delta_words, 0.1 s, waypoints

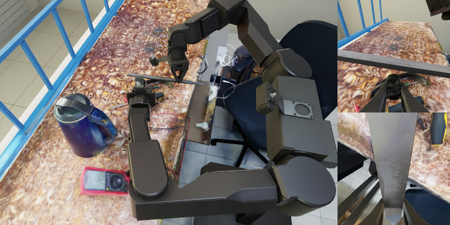R 35 666 646, 6 95 -30, -16 31 94, 24. L -105 677 627, 0 14 99, 100 1 0, 18. Camera 833, -1 81 59, 100 1 0

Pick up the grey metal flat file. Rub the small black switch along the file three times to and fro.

R right 0 tipright 1 close 24 L right 84 down 18 away 5 tipnear 1 tipright 1 close 18
